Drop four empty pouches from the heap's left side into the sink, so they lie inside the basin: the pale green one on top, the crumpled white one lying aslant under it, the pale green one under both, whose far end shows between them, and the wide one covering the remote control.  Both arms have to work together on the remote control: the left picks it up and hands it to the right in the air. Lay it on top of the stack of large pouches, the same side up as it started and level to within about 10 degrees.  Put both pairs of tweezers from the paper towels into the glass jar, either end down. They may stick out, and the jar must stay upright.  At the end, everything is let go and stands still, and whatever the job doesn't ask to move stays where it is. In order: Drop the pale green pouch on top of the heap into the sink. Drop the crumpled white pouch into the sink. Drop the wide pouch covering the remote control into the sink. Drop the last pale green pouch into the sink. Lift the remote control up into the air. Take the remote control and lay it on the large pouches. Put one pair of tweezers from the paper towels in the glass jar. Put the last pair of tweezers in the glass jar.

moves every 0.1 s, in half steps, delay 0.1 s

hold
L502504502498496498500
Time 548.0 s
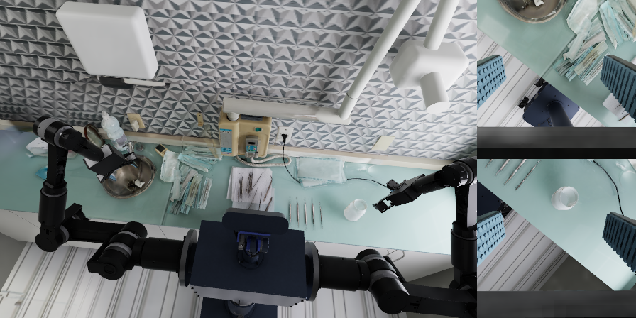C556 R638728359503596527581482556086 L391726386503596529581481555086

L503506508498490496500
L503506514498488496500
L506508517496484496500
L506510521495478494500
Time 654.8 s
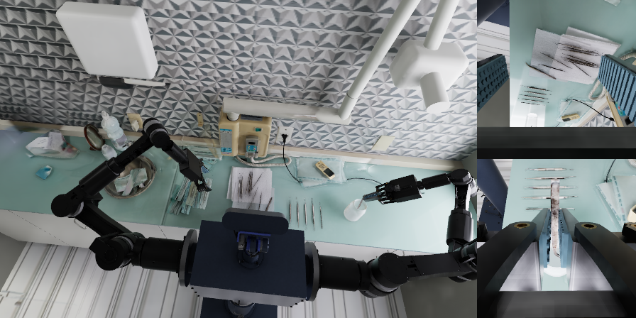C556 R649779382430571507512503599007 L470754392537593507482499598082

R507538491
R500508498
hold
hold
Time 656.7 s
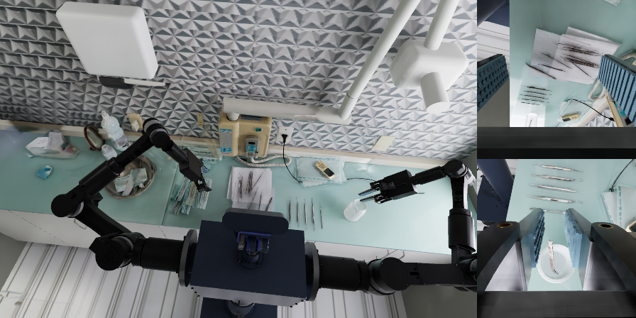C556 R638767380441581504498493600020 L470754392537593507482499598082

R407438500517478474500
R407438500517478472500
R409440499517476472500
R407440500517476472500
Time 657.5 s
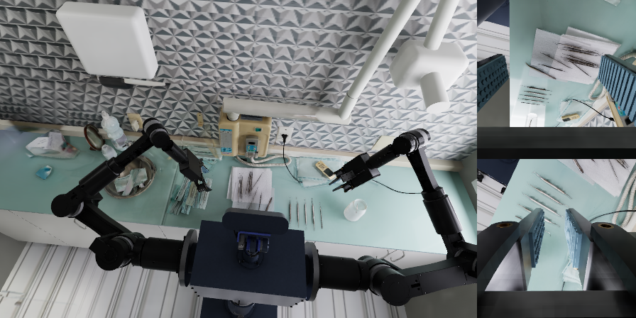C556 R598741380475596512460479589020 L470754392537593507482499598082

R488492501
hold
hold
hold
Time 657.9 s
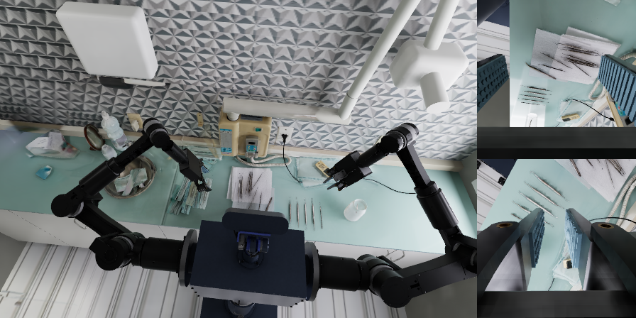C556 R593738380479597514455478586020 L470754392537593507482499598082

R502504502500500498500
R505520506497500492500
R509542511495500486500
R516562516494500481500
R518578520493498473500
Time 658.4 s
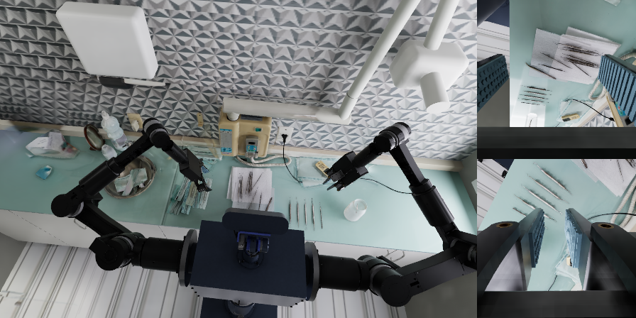C556 R595745382486598512454483587020 L470754392537593507482499598082

R520590520493494469500
R518598520492492467500
R514604521494490464500
R506610519496486462500
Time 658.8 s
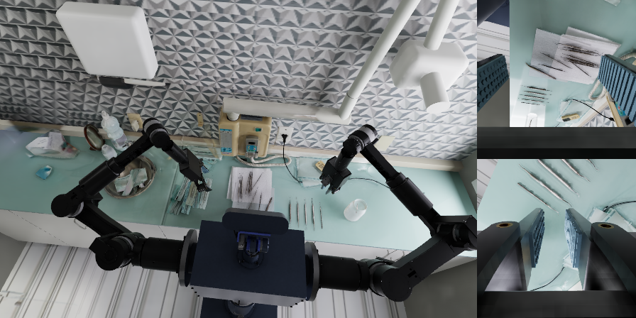C556 R600764387510599507448499586020 L470754392537593507482499598082

R496610519498482464500
R480608516503478468500
R465604514505474469500
R449600511505472473500
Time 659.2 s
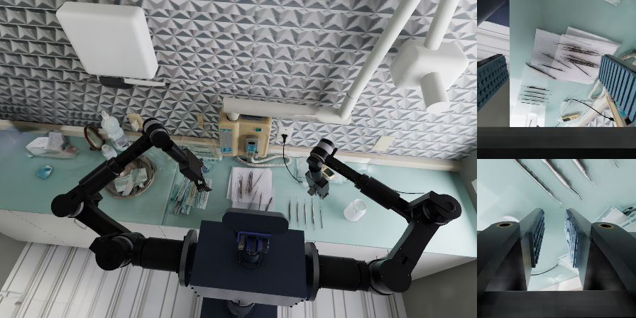C556 R598788391535593511439514578020 L470754392537593507482499598082

R428596503508470481500
R409586495511470487500
R396576489511470491500
R384564482512470497500
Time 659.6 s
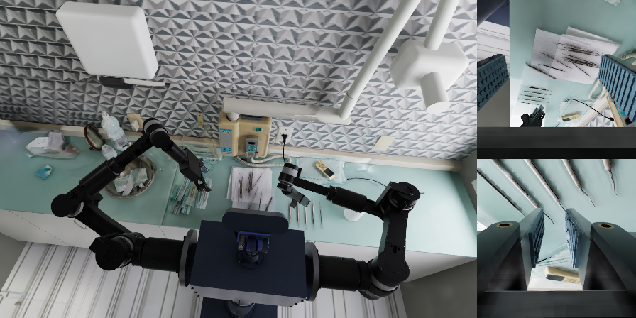C556 R582807392544586527426518564020 L470754392537593507482499598082

R377552475512474503500
R376540469513476505500
R382528464513480509500
R390516463511484511500
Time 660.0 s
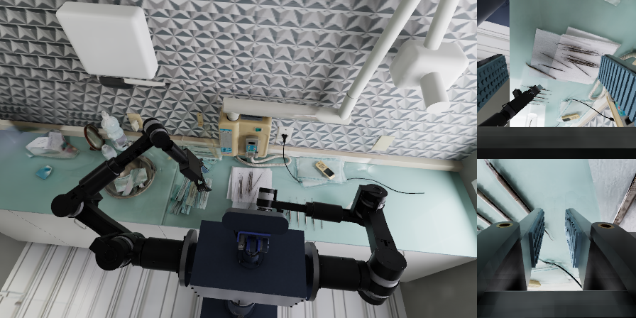C556 R557817387536583543415511551020 L470754392537593507482499598082

R404506468509486509500
R423502472507490509500
R443500478505494508500
R469498487502496504500
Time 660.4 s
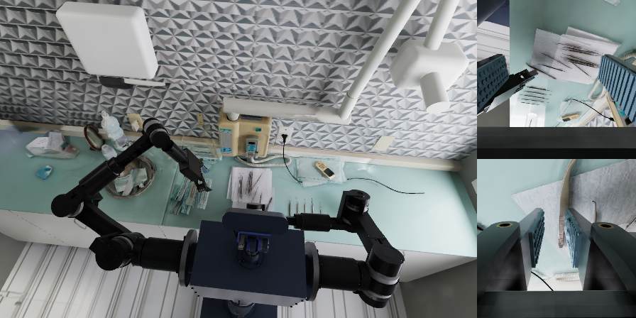C556 R538819381526582551410502543020 L470754392537593507482499598082

R487498495
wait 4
R502502502
R502504502
R502504502
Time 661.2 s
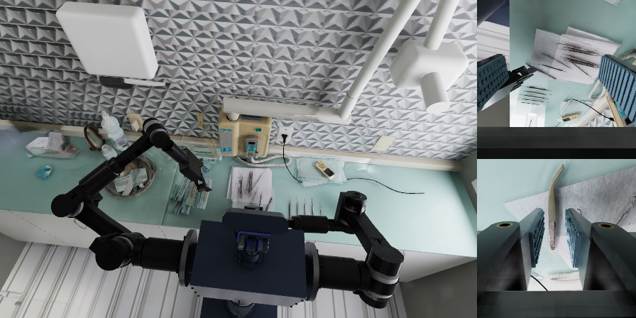C556 R535818380525582552409501542020 L470754392537593507482499598082

R502502502
R502502504
R502504504
R504504502500502500500
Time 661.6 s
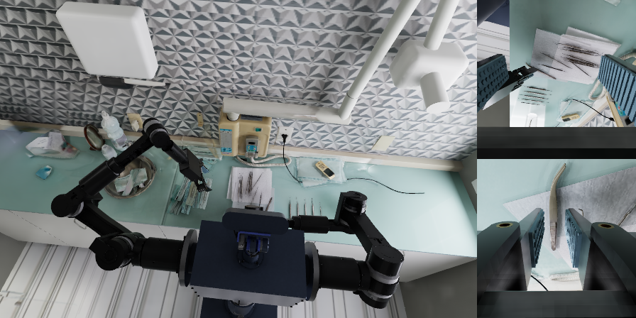C556 R536819381525582552409501542020 L470754392537593507482499598082

R502502502
R502502502
R502504502
R502504502
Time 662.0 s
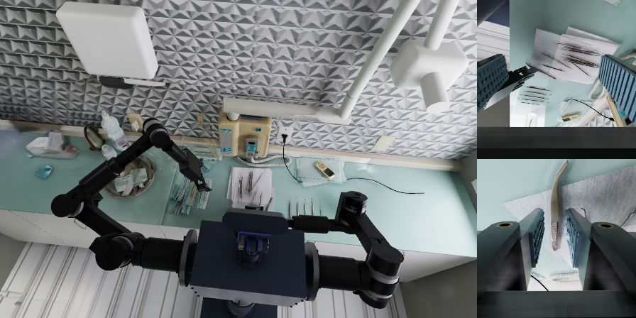C556 R537820381525582552410501543020 L470754392537593507482499598082

hold
R500502500
R500504500
R500506500
R500506500
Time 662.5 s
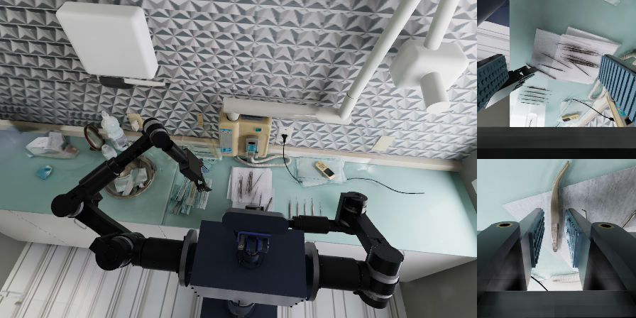C556 R537820381525582552410501543020 L470754392537593507482499598082

R500504500
R500504500
R500506500
R500506500
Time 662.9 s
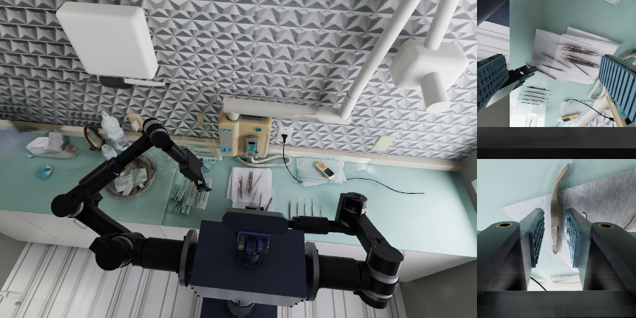C556 R537821381525582552410500543020 L470754392537593507482499598082

R500504500
R500504500
R500506500
R500506500
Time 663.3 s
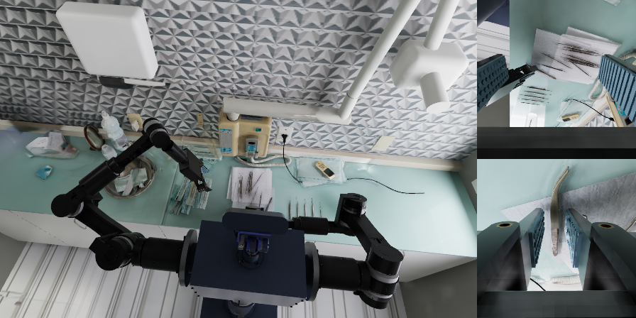C556 R537822381525582552410500543020 L470754392537593507482499598082

R500506500
R500500500
R500500500
R500500500
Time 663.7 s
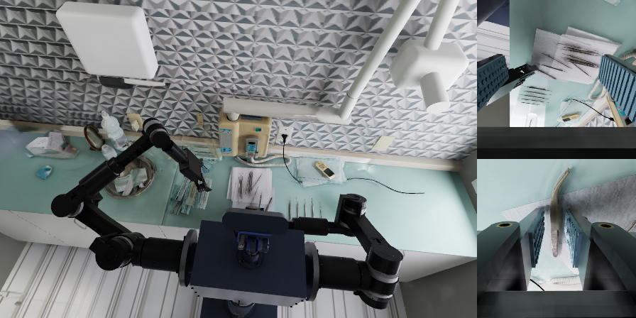C556 R537823381525582552410500543020 L470754392537593507482499598082

R500498498
R500496498
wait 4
R500498500
R500498500500502500493
R500500500500502500493
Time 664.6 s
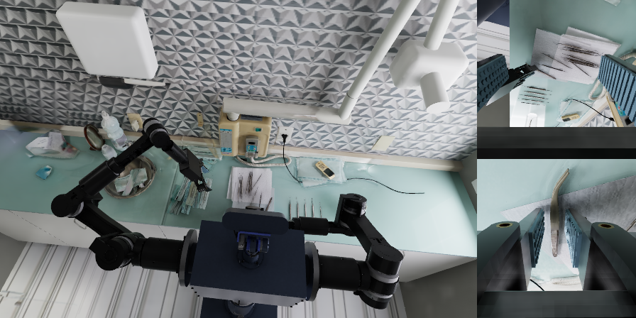C556 R537822381525582552410500543020 L470754392537593507482499598082

R502500502500500500489
R500500500500500500492
R498500500500500500493
R500500500500500500495
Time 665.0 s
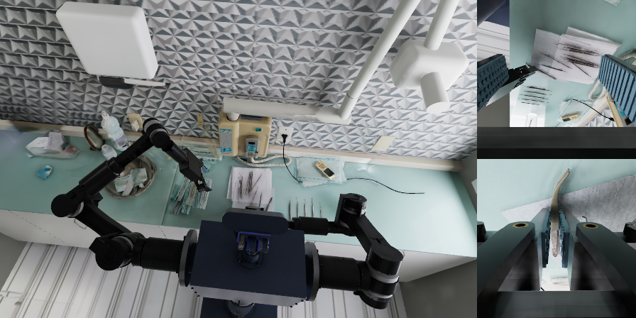C556 R537822381525582552410501543008 L470754392537593507482499598082

R500500500500500500495
R500500500500500500495
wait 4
R500486500
R500470500
R530448501493510513493
R560432498486520524493
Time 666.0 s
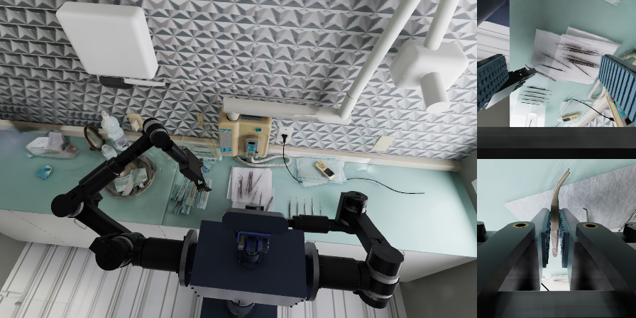C556 R537818380524583550411499545008 L470754392537593507482499598082

R581428504487522526493
R583432503487522526493
R587434505487522526493
R585436503487522528493
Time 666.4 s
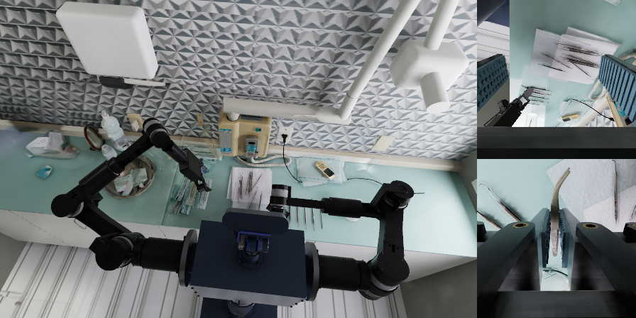C556 R555802379512593535422487561008 L470754392537593507482499598082

R587436503487524528493
R589438503485524526493
R589440501485524528493
R586440499487526528493
